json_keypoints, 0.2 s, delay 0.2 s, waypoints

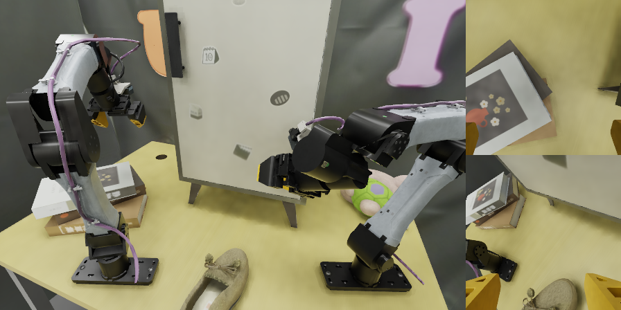R 40 -71 269, 62 60 -50, 37 -79 -50, 57. L 274 352 307, 46 -2 -89, -1 -100 2, 93. Camera -407 3 561, 89 2 -46, 3 -100 0
{"right": {"points": [-34.9, -143.1, 328.8, 25.9, -40.5, 288.3, 54.1, -100.9, 250.3]}, "left": {"points": [218.7, 354.8, 413.5, 273.6, 295.9, 308.1, 274.6, 408.9, 306.1]}}

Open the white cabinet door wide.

{"right": {"points": [-22.1, -60.8, 374.3, 62.5, 30.6, 360.9, 93.7, -29.9, 337.7]}}
